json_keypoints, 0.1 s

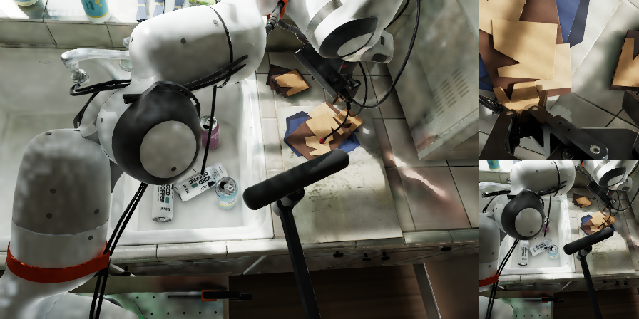R 554 -523 78, 6 -6 -100, 84 55 2, 85. Camera 29 -212 740, 42 -11 -90, -1 -99 11
{"arm": {"points": [546.5, -515.4, 197.8, 509.8, -551.5, 77.4, 597.4, -494.0, 79.1]}}

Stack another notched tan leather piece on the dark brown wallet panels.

{"arm": {"points": [505.8, -553.2, 207.8, 473.8, -598.9, 89.4, 555.4, -533.3, 88.3]}}
